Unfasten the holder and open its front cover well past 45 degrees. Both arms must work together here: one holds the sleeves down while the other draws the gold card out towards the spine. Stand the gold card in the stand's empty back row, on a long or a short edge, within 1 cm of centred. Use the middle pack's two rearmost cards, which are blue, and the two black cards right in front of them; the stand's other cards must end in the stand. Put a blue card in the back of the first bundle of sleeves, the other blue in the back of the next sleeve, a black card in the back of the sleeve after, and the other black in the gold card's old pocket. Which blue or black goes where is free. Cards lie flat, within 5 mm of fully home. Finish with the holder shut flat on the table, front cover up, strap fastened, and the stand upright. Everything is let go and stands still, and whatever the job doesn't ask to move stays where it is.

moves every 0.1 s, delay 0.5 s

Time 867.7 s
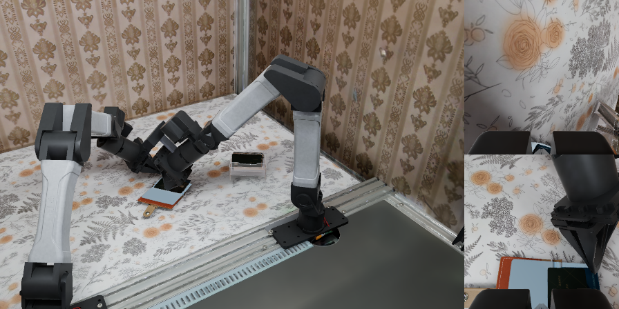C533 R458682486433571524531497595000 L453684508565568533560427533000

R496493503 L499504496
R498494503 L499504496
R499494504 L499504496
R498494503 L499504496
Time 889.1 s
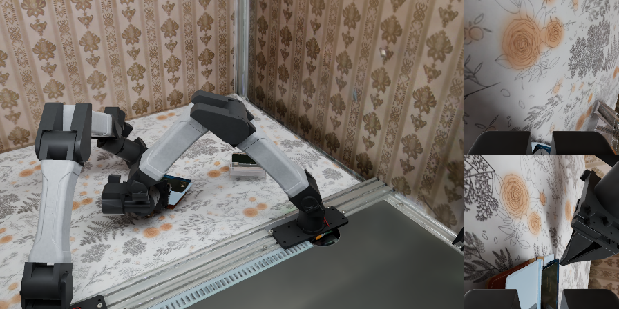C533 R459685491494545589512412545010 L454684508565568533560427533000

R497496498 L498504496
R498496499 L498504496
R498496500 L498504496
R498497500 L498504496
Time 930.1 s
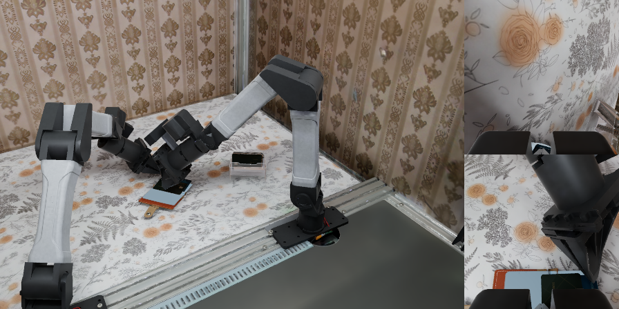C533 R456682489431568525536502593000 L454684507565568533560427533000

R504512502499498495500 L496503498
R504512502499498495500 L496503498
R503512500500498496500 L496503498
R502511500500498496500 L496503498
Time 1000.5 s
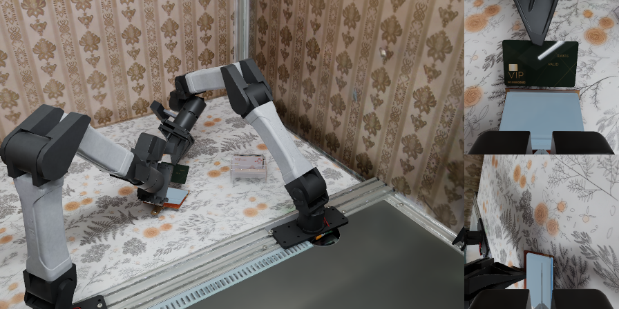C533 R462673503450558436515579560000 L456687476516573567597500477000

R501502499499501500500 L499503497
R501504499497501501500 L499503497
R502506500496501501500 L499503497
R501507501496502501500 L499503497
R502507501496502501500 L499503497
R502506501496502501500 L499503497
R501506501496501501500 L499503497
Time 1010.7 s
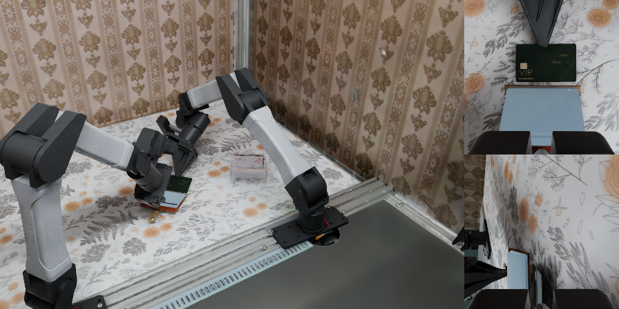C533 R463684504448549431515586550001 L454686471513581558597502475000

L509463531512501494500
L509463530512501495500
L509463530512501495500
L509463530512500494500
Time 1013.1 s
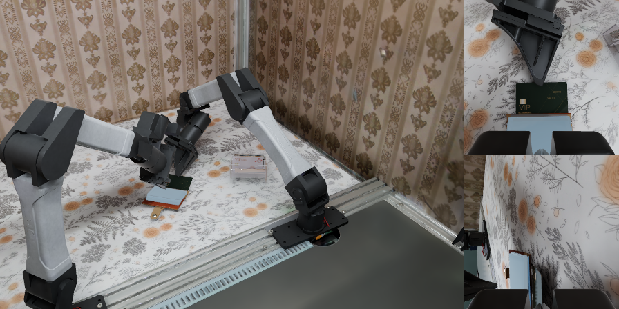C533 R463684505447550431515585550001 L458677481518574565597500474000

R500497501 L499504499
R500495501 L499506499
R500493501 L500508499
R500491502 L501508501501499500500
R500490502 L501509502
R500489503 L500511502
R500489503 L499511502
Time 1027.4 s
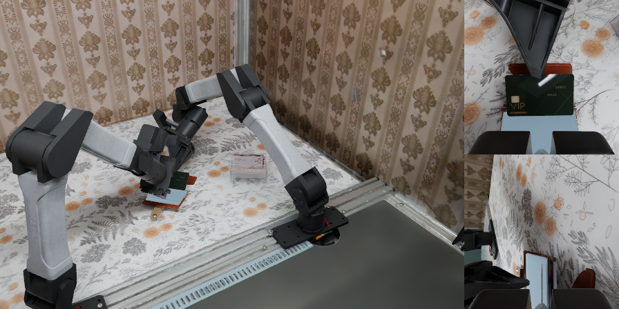C533 R461678502447549430513586550000 L457684481518573566597499475000

R501507500 L498507498
R501506500 L498507497
R501506499 L499507497
R501506499 L498507498
R501506499 L498507498
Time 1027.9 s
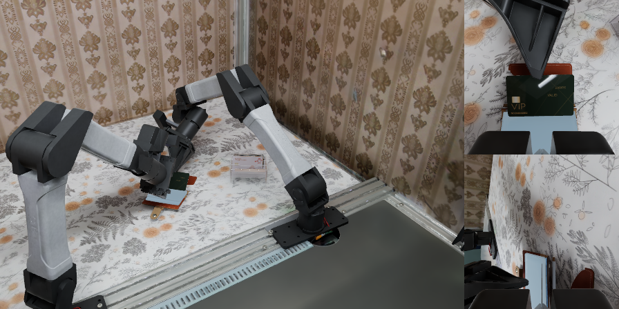C533 R461678502448549430514585550000 L457684481518573566597499475000

R501505499 L498507498
R501505499 L498507498
R501504500 L498507498
R501503500 L498507497
L498507498
L498507497
L498507497
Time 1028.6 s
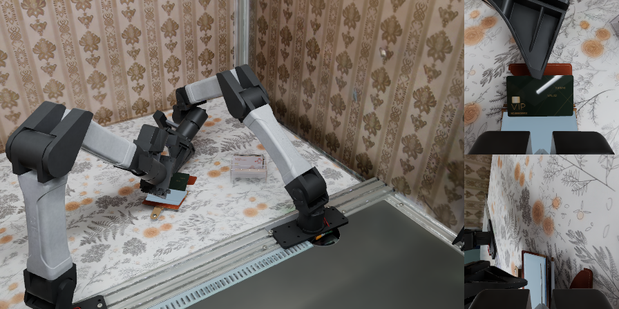C533 R461679502448549430514585550000 L457684481518573566597499475000

L498507498
R500501501 L498507498
R500502502 L498507498
R499503502 L498507498
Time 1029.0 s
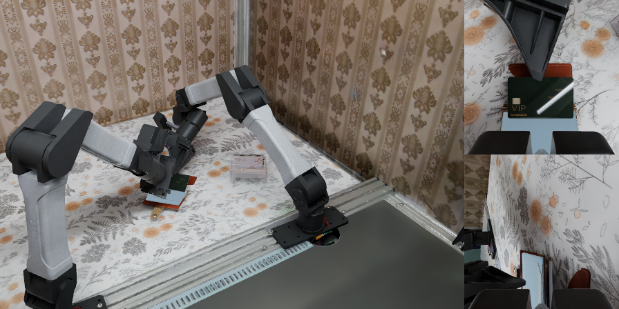C533 R461680501448549430514586550000 L457684481518573566597499475000

R499502503 L498507497
R499502504 L499507497
R499501505 L499507497
R498500505 L498507498
R498500506 L498507498
R498499507 L498507498
R498500507 L498507498
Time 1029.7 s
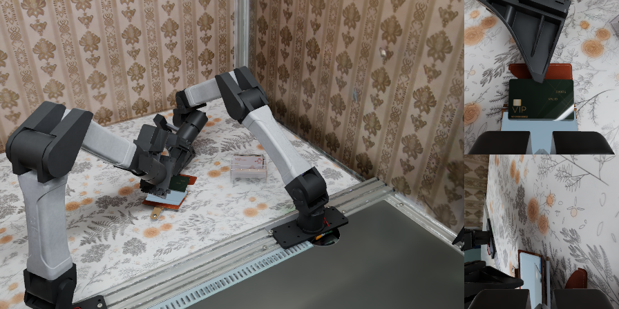C533 R462681501449549430515586549000 L457684481518573566597499475000

R498499507 L498507498
R499499507 L498507498
R499500507 L498507498
R499500508 L498507498
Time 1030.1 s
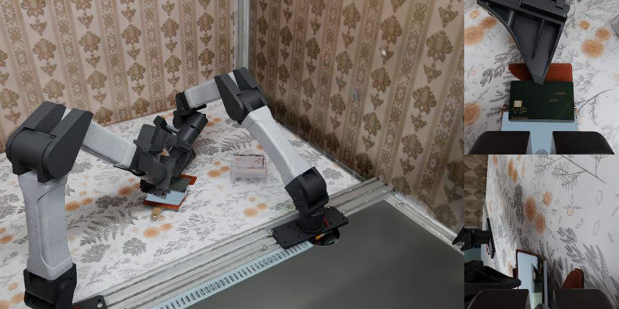C533 R462682501449549429515586549000 L457684481518573566597499475000

R499501508 L498507498
R499501508 L498507498
R499499508503500502500 L498507498
R499498508503500502500 L498507497
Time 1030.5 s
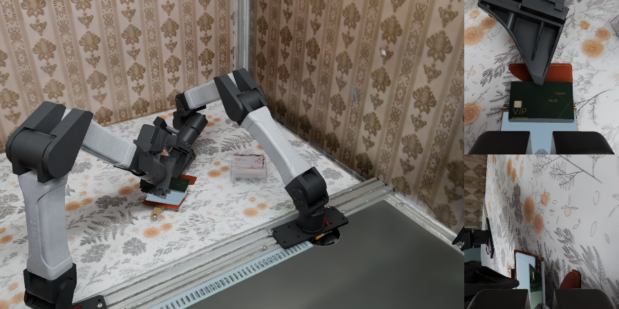C533 R462683501449549429515586548001 L457684481518573566597499475000

R498498508503500502500 L498507497
R498498508503500502500 L498507497
R499497508503500502500 L498507498
R499497506 L498507498
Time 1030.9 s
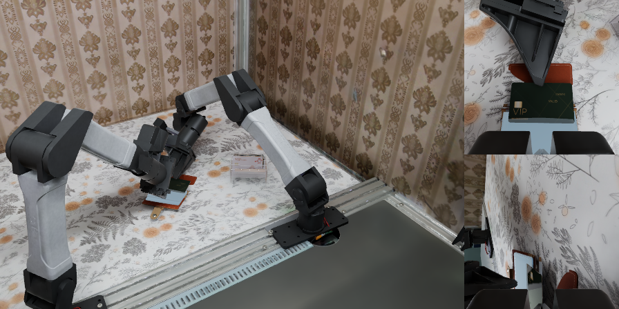C533 R462684501449549429515586548001 L457684481518573566597499475000

R500497505 L498507497
R501498503 L498507497
R501498502 L498507497
R500499500 L498507498
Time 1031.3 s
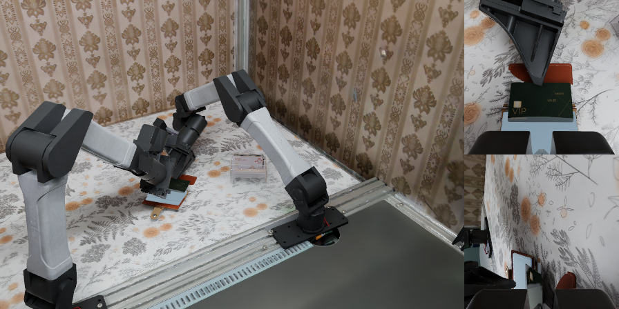C533 R461684502449549429514586549001 L457684481518573566597499475000

L498507497
L498507497
L498507498
R499499498 L498507498
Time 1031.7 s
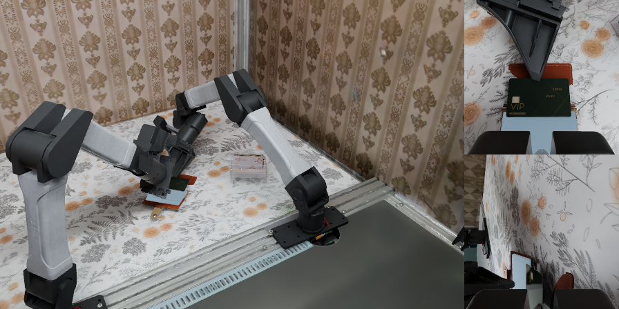C533 R461684503449550430513585551001 L457684481518573566597499475000

R499499498 L498507498
R499499497 L498507498
R499498496 L498507498
R499498496 L498507497
R499498495 L499507497
R499498494 L498507497
R500497493 L498507498
R499497492 L498507498
R499496491 L498507498
R499496491 L498507497
R499495491 L498507497
R499494491 L498507497
R499494491 L498507498
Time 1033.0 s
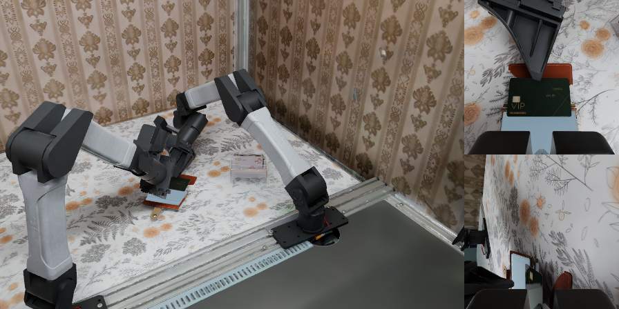C533 R462684503449550430513585551001 L457684481518573566597499475000

R499494490 L498507498
R499494489 L498507497
R499494489 L498507497
R499494490 L498507497
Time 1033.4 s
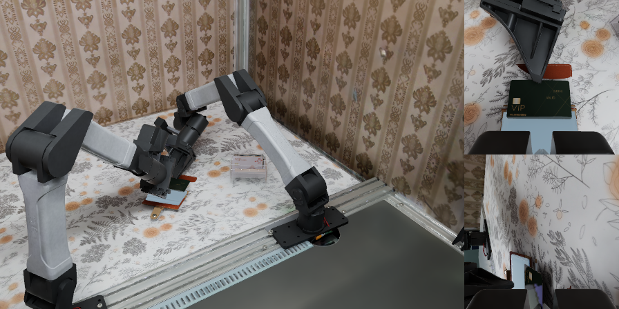C533 R462685503448549430514586549001 L457684481518573566597499475000

R499493490 L498507498
R499493491 L498507498
R499493491 L498507497
R498494493 L498507497
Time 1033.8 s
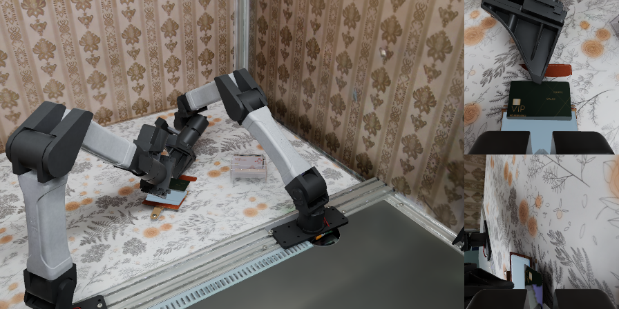C533 R462685502447549430515586549001 L457684481518573566597499475000

R498494497 L498507497
R499494500 L498507498
R500495502 L498507497
R499496502 L498507498
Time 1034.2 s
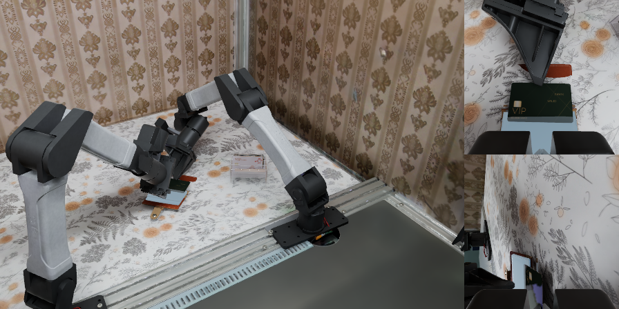C533 R462685501448549430515586549001 L457684481518573566597499475000

R499497501 L498507498
R499498502 L498507498
R499498501 L498507498
R499498501 L498507498
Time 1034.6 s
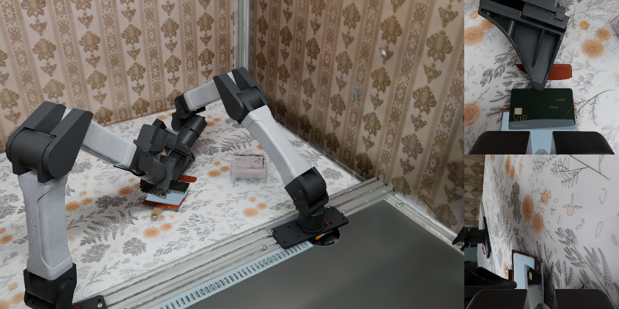C533 R461684500449550430514585551001 L457684481518573566597499475000

R499498501 L498507498
R499498501 L498507497
R499498500 L498507497
R498499500 L498507497
R499498500 L498507497
L498507497
L498507497
R499500499 L498507498
R498500498 L498507497
R499500497 L498507498
R500500496 L498507498
R500501495 L498507498
R500502493 L498507498
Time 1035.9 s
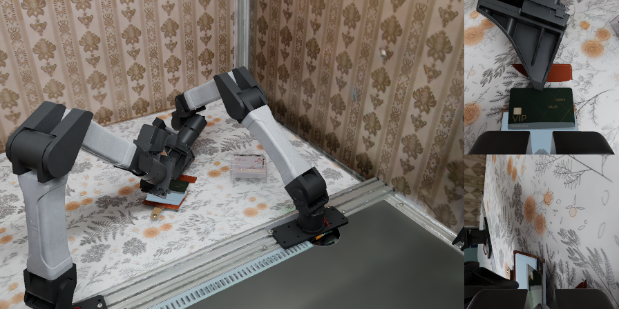C533 R461684500449550430514585550001 L457684481518573566597499475000

R500503492 L498507498
R500503491 L498507497
R500503491 L498507497
R500503491 L498507497
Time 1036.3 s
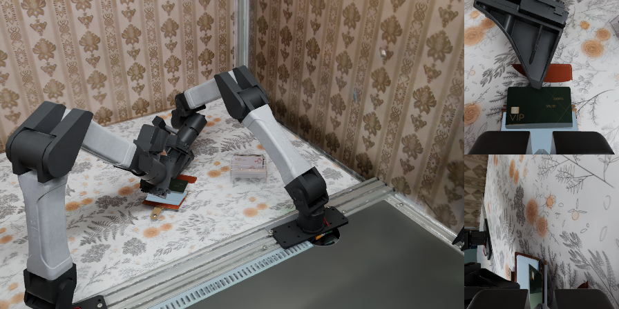C533 R461683500448550431513585551001 L457684481518573566597499475000

R501504493 L498507498
R501504494 L498507498
R502504495 L498507498
R502504495 L498507498
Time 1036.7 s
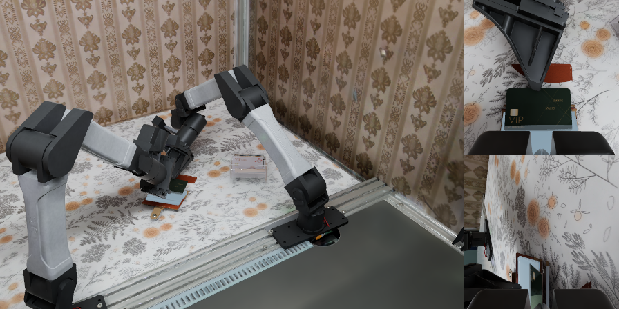C533 R460683499447549431513585551001 L457684481518573566597499475000

R502504495 L498507497
R501504496 L498507497
R501503497 L498507497
R501502499 L498507497
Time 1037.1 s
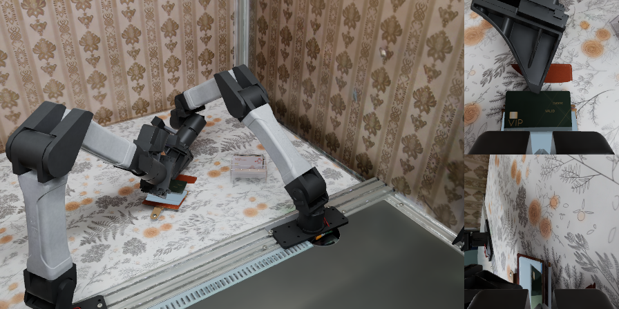C533 R460683499447549431513585551001 L457684481518573566597499475000

R501502500 L498507498
L498507498
L498507497
L498507497
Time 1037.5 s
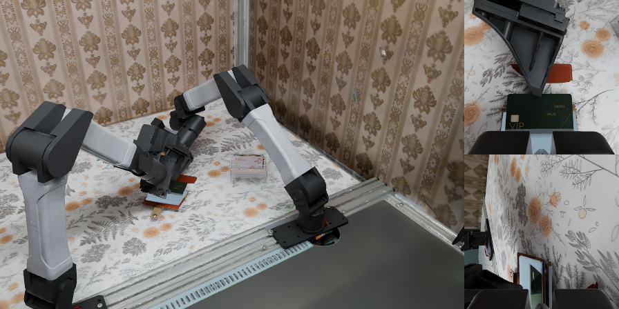C533 R460683498448549430513585550001 L457684481518573566597499475000

L498507497
L498507498
L498507498
L497507498
L498507497
L498507497
R500500500 L498507497
R500499500 L498507498
R500498500 L498507497
R500497500 L498507497
R500496501 L498507498
R500495501 L498507498
R500494501 L498507497
R500493501 L498507497
R499493501 L498507498
R499493501 L497507498
R499493501 L498507497
R499493501 L498507497
R499493501 L498507497
R498494502 L498507497
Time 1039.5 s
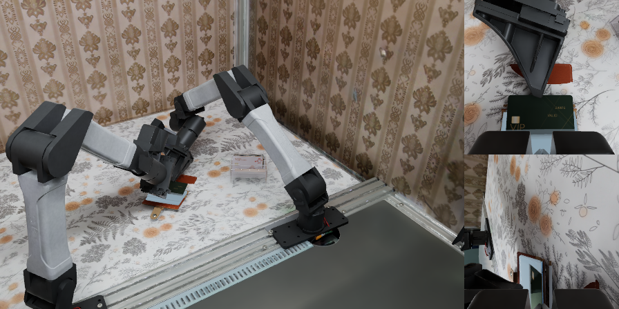C533 R460683497448549430514586550001 L457684481518573566597499475000

R498494502 L498507497
R497495502 L498507497
R498496502 L498507497
R498498501 L498507497
L498507498
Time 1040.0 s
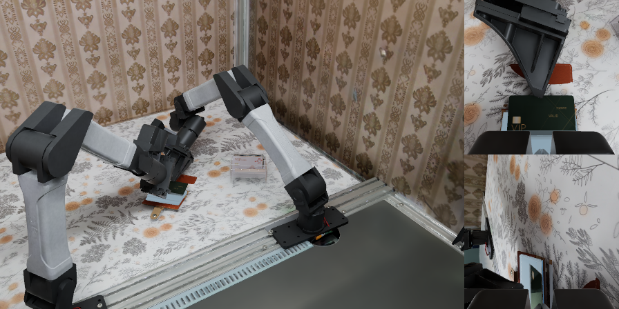C533 R461683497449549430514586550001 L457684481518573566597499475000

L497507498
L498507498
R500497500 L498507497
R500495501 L498507497
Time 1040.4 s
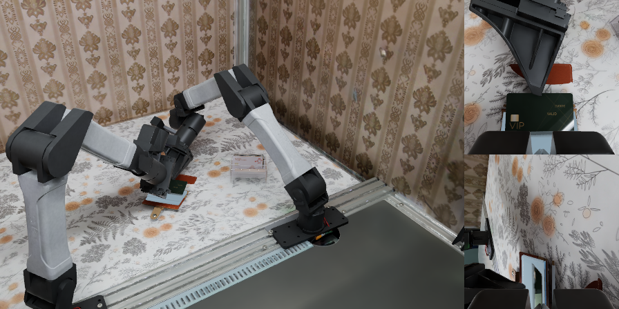C533 R460682498448550430513585551000 L457684481518573566597499475000

R500494502 L498507497
R500493503 L498507497
R501494503 L498507497
R501494504 L498507497
R502495506 L498507497
R502496507 L498507498
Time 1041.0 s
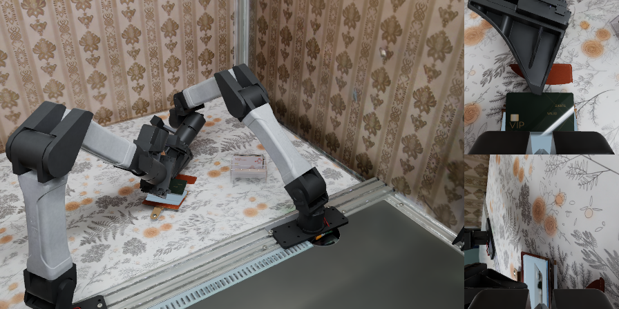C533 R460681497449550430514585550000 L457684481518573566597499475000

R503498508 L497507498
R504500508 L497507498
R504503509 L498507497
R504506509 L498507497
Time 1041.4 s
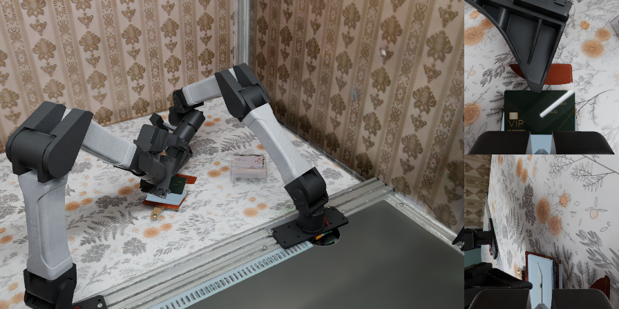C533 R460679498449550430514585550000 L457684481518573566597499475000

R505509510 L498507497
R506511510 L498507497
R507512510 L498507497
R507514510 L498507497
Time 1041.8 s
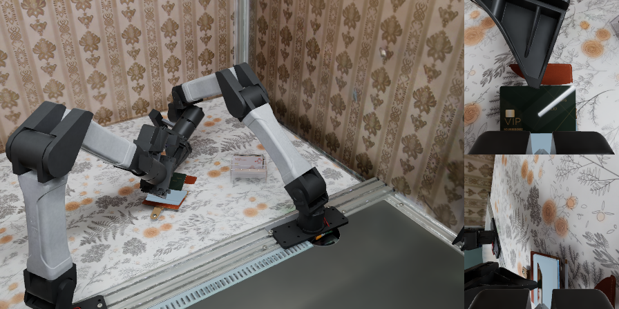C533 R460675498449549430513585550000 L457684481518573566597499475000

R507516509 L498507497
R506517509498501498500 L498507497
R507519508497501497500 L498507497
R506520507497501497500 L498507497
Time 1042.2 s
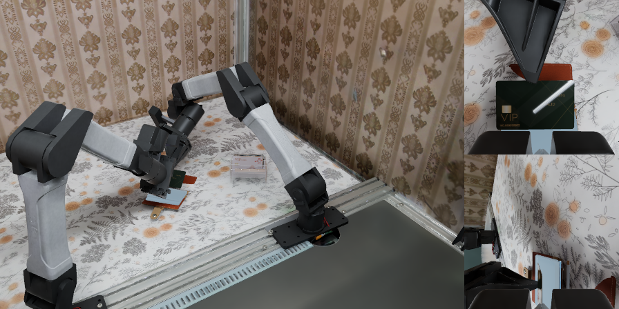C533 R459674499449550430511585552000 L457684481518573566597499475000

R506522506497501497500 L498507497
R507522505497501497500 L498507497
R507522505497501497500 L498507497
R507522505497501497500 L498507497
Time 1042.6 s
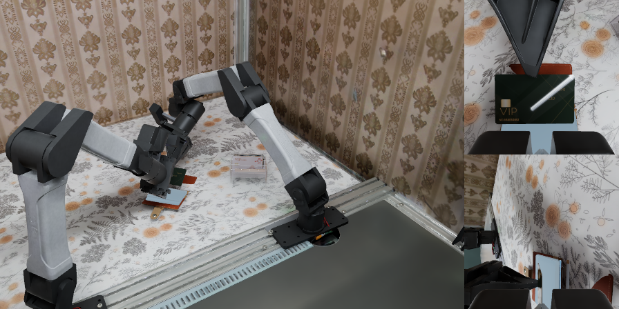C533 R460673500448550431511584553000 L457684481518573566597499475000

R506520504497501497500 L498507498
R504513502498501498500 L497507498
R501505500 L497507498
L498507497
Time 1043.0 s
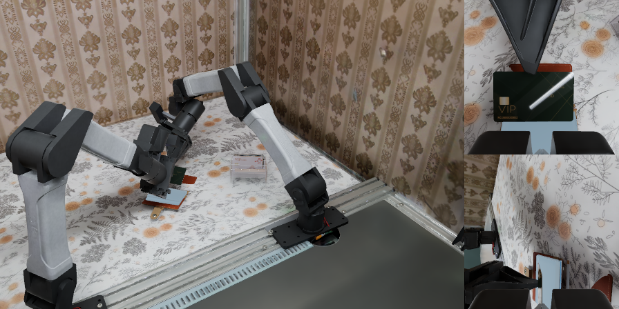C533 R460672501448550431510584553000 L457684481518573566597499475000

R500501498 L499507497
R501501498 L498507497
R501500498 L498507497
R500499498 L498507497
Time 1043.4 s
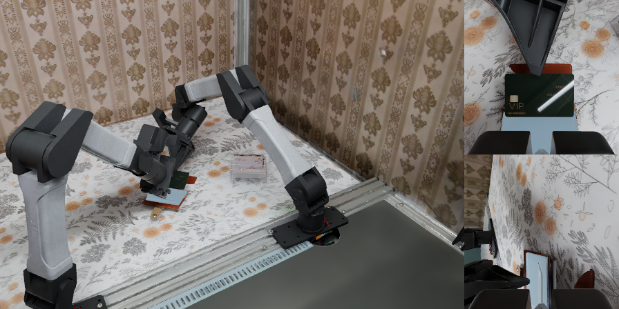C533 R461677502448550430514585550000 L457684481518573566597499475000

R499498499 L498507497
R499498499 L498507497
R499498500 L498507497
R499498500 L498507498
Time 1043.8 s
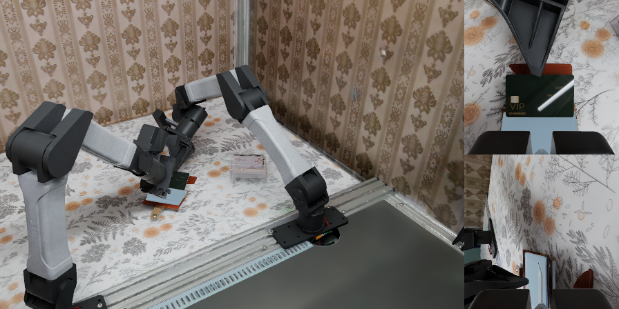C533 R461678502449549430514585550000 L457684481518573566597499475000

R499498500 L497507498
R498498497 L498507497
R497498493 L498507497
R497497490 L498507497
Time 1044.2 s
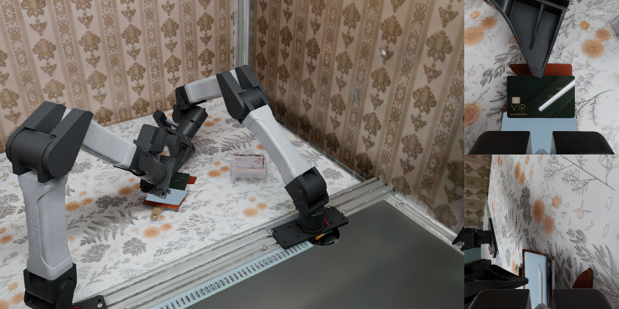C533 R462678502449549430514585550000 L457684481518573566597499475000

R496493488 L498507497
R495488488 L498507497
R493485487 L498507497
R492485486 L498507498
R492485486 L498507497
R493485487 L498507497
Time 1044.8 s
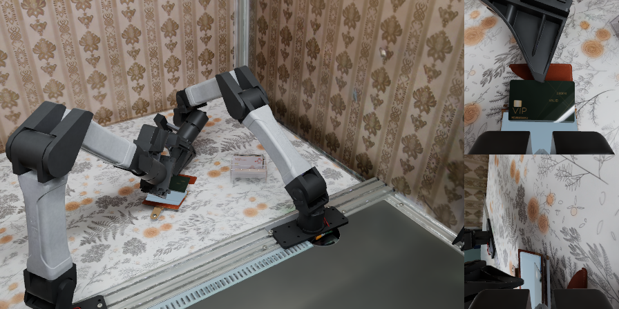C533 R462681501448549430515586549000 L457684481518573566597499475000

R494485487 L498507498
R494485490 L497507498
R494486491 L497507498
R494486493 L498507497
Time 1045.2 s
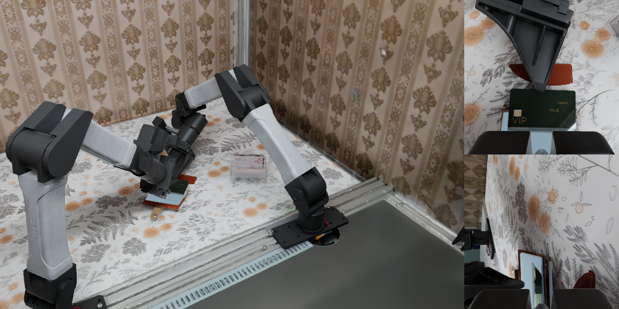C533 R461682498449550430516586549000 L457684481518573566597499475000

R495487492 L499507497
R495487492 L498507497
R495487493 L498507497
R495487493 L498507497
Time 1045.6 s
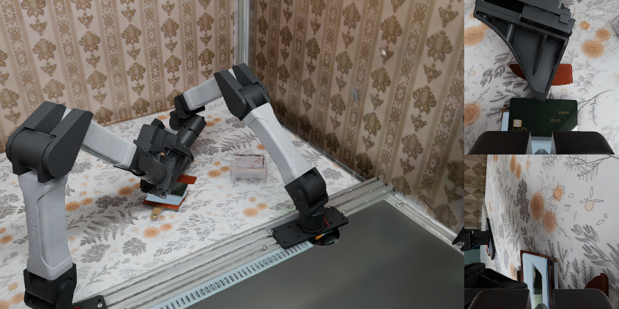C533 R461682495449550430516586549000 L457684481518573566597499475000

R495487494 L498507497
R495487494 L498507497
R495486494502499502500 L498507498
R495486495502499502500 L498507497
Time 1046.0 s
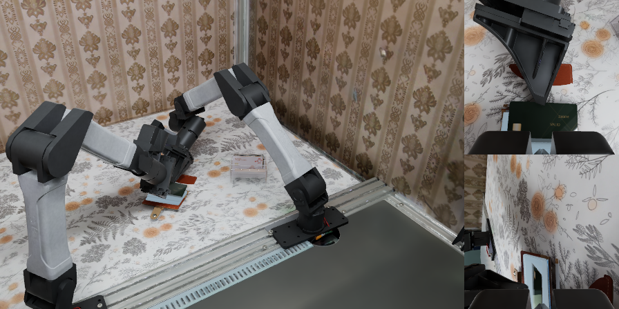C533 R461682494449550430516586549000 L457684481518573566597499475000

R495486495502499502500 L498507497
R496487496502499503500 L498507497
R496487497502499503500 L497507498
R496488498 L498507498
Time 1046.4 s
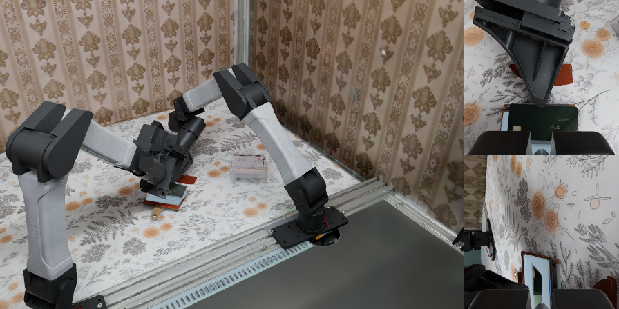C533 R460682494449550430517586549000 L457684481518573566597499475000

R497493498 L498507497
R498497499 L498507497
L498507497
L498507497
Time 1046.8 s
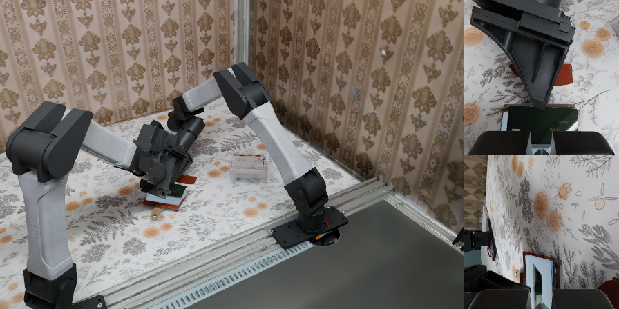C533 R460682493449550430516586549000 L457684481518573566597499475000

L498507497
L498507497
L498507497
L497507498
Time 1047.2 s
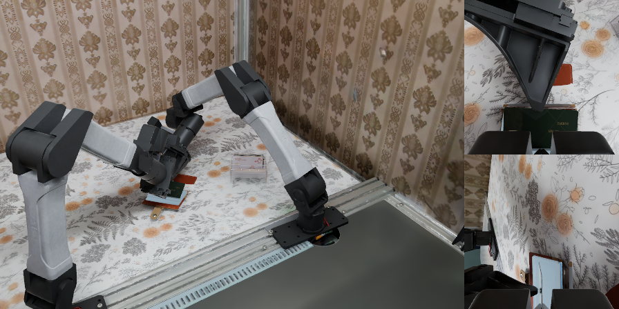C533 R459679492448550430514585550000 L457684481518573566597499475000

R500500499 L497507498
R500500498 L498507497
R499500497 L498507497
R500500497500500500514 L498507497
R501500496500500499510 L498507497
R501501496499500499506 L498507497
R501501497499500499495 L498507497
R501502496 L498507497
R501502496 L498507497
R502503496 L498507497
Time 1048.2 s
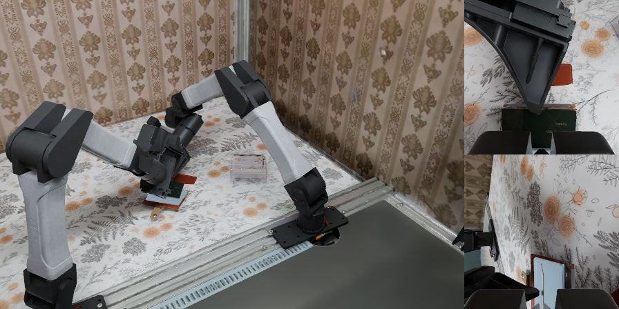C533 R458679492448549431514585550004 L457684481518573566597499475000

R502502496 L498507497
R501502496 L498507497
R501502496 L498507497
R501501496 L498507497
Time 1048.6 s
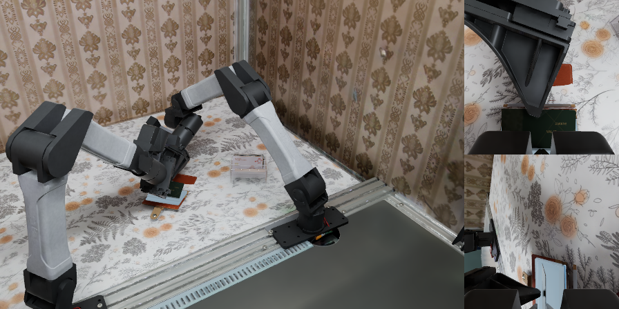C533 R458678491448549430514585550009 L457684481518573566597499475000

R502501497 L498507497
R502501498 L498507497
R502501498 L498507497
R502501498 L497507498
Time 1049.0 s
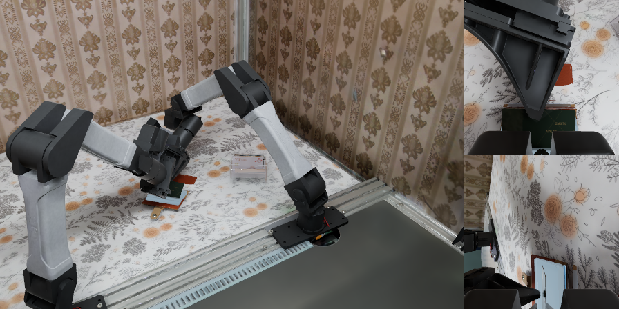C533 R458679491448549430514585550009 L457684481518573566597499475000

L497507497
L498507497
L498507497
L498507497
